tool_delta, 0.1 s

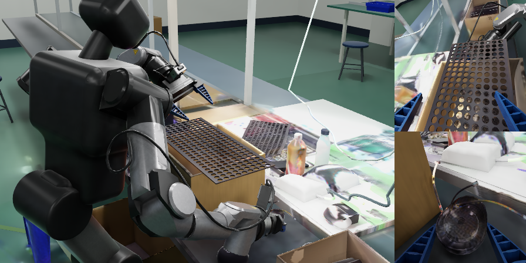R 225 794 1210, 39 43 82, 90 -1 -43, 66. L 3 495 1387, 67 45 -59, -74 30 -60, 100. Camera 844, 0 38 92, 100 0 0

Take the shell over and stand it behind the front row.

R502502500500500500459 L500500500500500501501
